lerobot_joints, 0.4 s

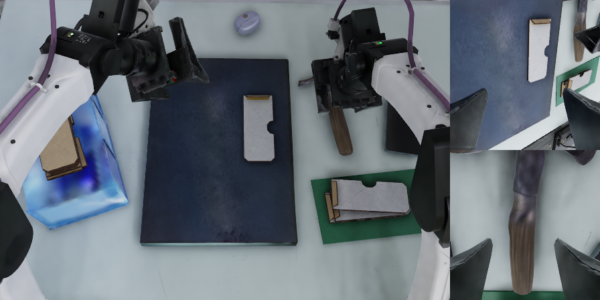R joints 11 124 95 -43 1 2, 451 -223 43, 33 5 -94, 14 -99 0, 70. L joints -18 109 95 -40 20 -34, 421 85 177, 42 -51 -75, 3 -82 57, 84. Camera -4 2 880, 39 1 -92, 2 -100 0
{"right_j1.pos": 10.7, "right_j2.pos": 123.6, "right_j3.pos": 95.5, "right_j4.pos": -42.6, "right_j5.pos": 0.7, "right_j6.pos": 2.1, "right_grip.pos": 82, "left_j1.pos": -18.3, "left_j2.pos": 109.4, "left_j3.pos": 94.9, "left_j4.pos": -39.8, "left_j5.pos": 20.4, "left_j6.pos": -34.3, "left_grip.pos": 98}

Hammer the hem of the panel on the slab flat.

{"right_j1.pos": 10.7, "right_j2.pos": 126.7, "right_j3.pos": 94.0, "right_j4.pos": -39.2, "right_j5.pos": 0.6, "right_j6.pos": 2.6, "right_grip.pos": 82, "left_j1.pos": -18.3, "left_j2.pos": 109.4, "left_j3.pos": 94.9, "left_j4.pos": -39.8, "left_j5.pos": 20.4, "left_j6.pos": -34.3, "left_grip.pos": 98}
